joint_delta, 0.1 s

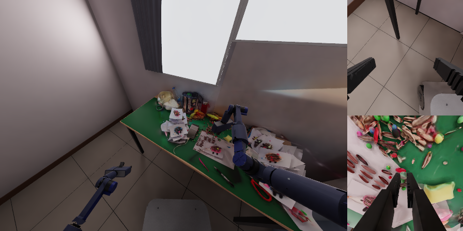R joints -32 102 123 -58 -29 90 -38, 682 -356 48, 0 0 -100, 32 -95 0, 9. L joints 75 88 -78 -81 8 45 -17, 463 437 -138, 56 1 -83, 1 -100 0, 82. Base. Camera 176 -1 746, 72 3 -69, 2 -100 -2

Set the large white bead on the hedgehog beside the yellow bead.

R477522481425500549438496 B500500500
